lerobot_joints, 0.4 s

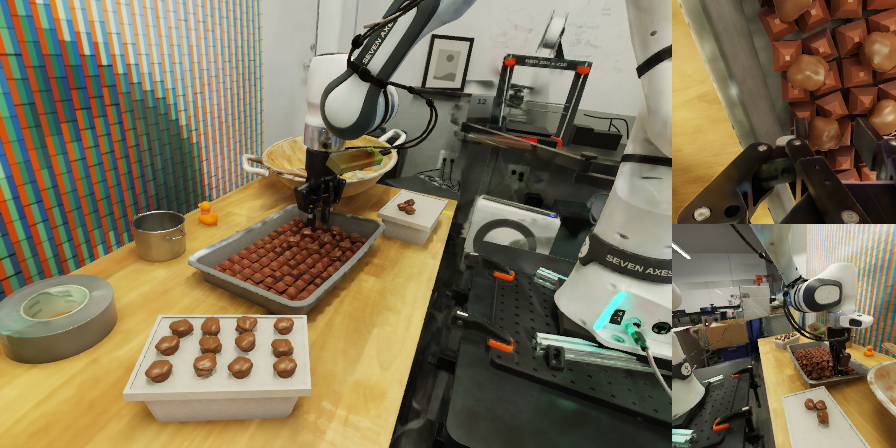R joints -5 27 2 -125 -2 153 16, 557 -24 44, 0 0 -100, 29 96 0, 36. Camera 213 680 414, 35 -83 -43, -90 -43 9
{"j1.pos": -4.8, "j2.pos": 27.0, "j3.pos": 2.3, "j4.pos": -125.0, "j5.pos": -1.9, "j6.pos": 152.7, "j7.pos": 16.1, "grip.pos": 43}

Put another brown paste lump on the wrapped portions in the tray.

{"j1.pos": -5.7, "j2.pos": 19.4, "j3.pos": 2.2, "j4.pos": -128.0, "j5.pos": -0.9, "j6.pos": 147.8, "j7.pos": 18.2, "grip.pos": 42}
